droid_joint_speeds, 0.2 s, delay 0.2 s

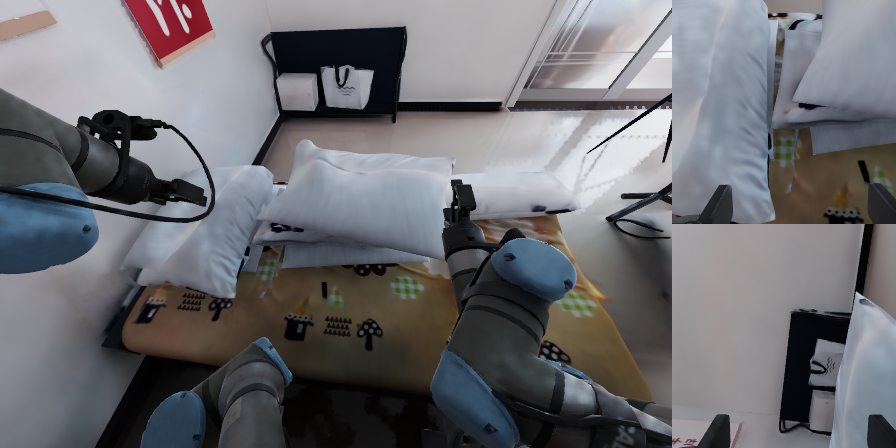R joints -32 -66 -128 -167 -33 -96, 491 -208 510, 100 -2 -2, -2 -11 -99, 87. L joints -45 -54 -110 -85 72 40, 373 375 570, 49 1 -87, 3 -100 0, 88. Camera 68 -3 907, 62 11 -78, 12 -99 -5

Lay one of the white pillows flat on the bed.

[0.20, 0.02, -0.10, 0.24, 0.15, -0.07, 0.00, 0.00, 0.00, 0.00, 0.00, 0.00, 0.00, 0.00]
